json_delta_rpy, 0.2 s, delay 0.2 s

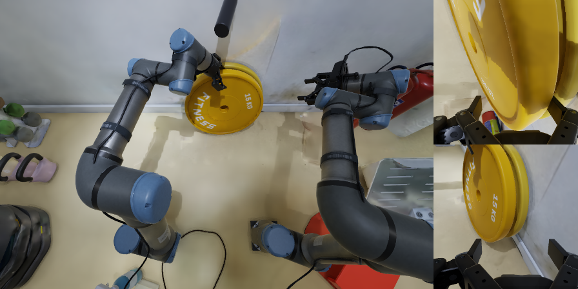R 605 -426 413, 41 68 -60, 89 -44 12, 88. L 680 -86 399, 29 -48 -83, 95 8 29, 87. Camera 73 -65 1026, 40 1 -92, 1 -100 -1

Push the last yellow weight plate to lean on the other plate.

{"left": {"position": {"x": 1.2, "y": -1.4, "z": -3.6}}}
